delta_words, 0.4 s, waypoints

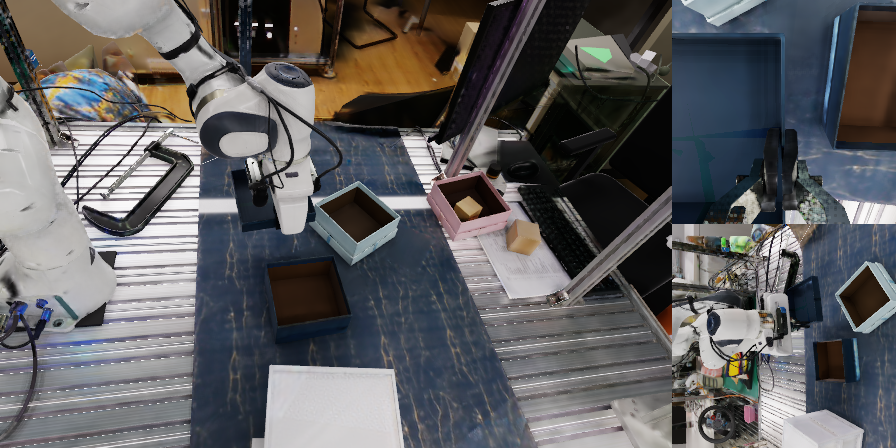R -15 643 558, 1 100 2, 29 2 -96, 2. Camera 773, 12 74 66, 99 -15 0

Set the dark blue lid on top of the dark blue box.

R right 68 down 4 near 78 tipnear 1 ccw 24 close 2
